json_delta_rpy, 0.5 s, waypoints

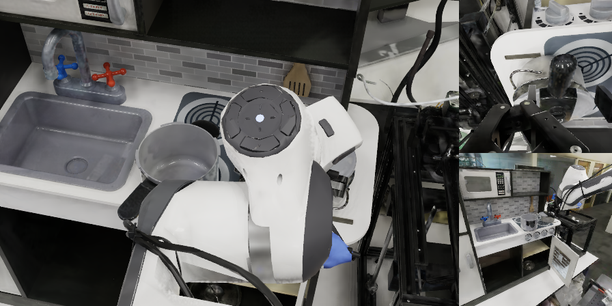R 590 -76 97, 46 -15 -87, 26 97 -3, 65. Camera 65 -27 776, 65 5 -76, 8 -100 0

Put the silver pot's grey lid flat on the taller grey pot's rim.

{"arm": {"position": {"x": -0.2, "y": -3.1, "z": -28.8}, "rotation": {"roll": -0.2, "pitch": 0.1, "yaw": 0.6}, "grip": 0.73}}
